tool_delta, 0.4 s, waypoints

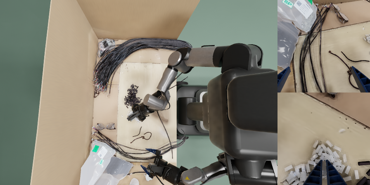R -27 1073 -58, -48 82 -31, -55 0 83, 6. L 51 966 -316, -78 57 25, 30 -1 95, 101. Camera 1096, 1 100 10, 100 -1 0

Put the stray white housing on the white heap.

R502499500501500499513
